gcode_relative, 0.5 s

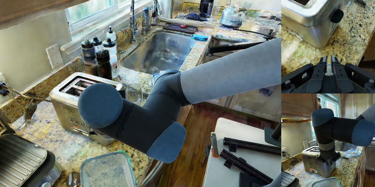R 521 72 166, 26 -42 -87, -84 -54 0, 10. Camera 279 372 628, 34 -70 -63, -90 -44 0

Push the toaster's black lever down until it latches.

G91 G1 X6.4 Y-28.7 Z-1.8 A3.1 B6.9 C12.2 S9.9
